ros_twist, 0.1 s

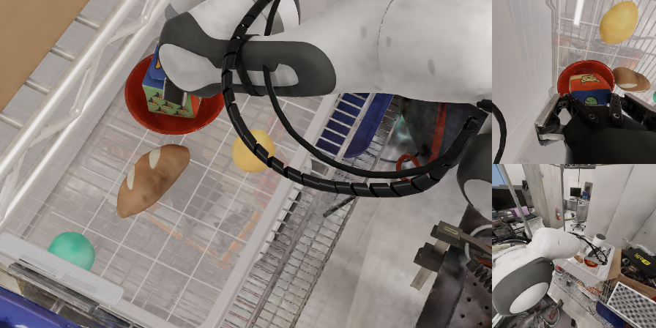R 801 -136 87, 17 5 -98, -22 97 1, 70. Camera 373 419 1108, 24 -41 -88, -87 -50 0

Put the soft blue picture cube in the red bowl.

twist: {linear: {x: 0.000, y: 0.001, z: -0.015}, angular: {x: 0.00, y: 0.00, z: 0.00}}
gripper: {position: 0.030}
